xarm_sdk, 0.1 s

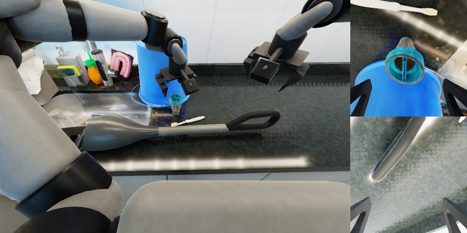R 418 -208 220, 17 -13 -98, 70 72 3, 89. L 502 59 126, 13 6 -99, -46 89 -1, 89. Base. Camera 63 58 431, 70 0 -71, 0 -100 0
right.set_servo_cartesian([417.9, -208.4, 220.1, 178.3, 12.1, 135.4])
right.set_gripper_position(844)
left.set_servo_cartesian([501.8, 59.0, 126.1, -179.4, 8.2, -152.5])
left.set_gripper_position(842)
base.move(0.0, 0.0, 0.0)

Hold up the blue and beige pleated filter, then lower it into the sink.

right.set_servo_cartesian([418.6, -208.0, 218.7, 178.5, 11.5, 134.2])
left.set_servo_cartesian([502.0, 57.6, 120.3, -179.8, 8.0, -152.3])
left.set_gripper_position(841)
base.move(-0.1, 0.1, 0.0)
